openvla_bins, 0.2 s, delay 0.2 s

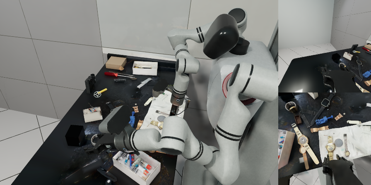R 155 146 1051, -8 76 64, 46 -54 71, 37. L -152 172 743, -72 19 67, 50 -53 69, 63. Camera 804, -1 -79 -61

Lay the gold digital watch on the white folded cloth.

128 111 143 129 126 126 174 128 128 128 128 128 128 255
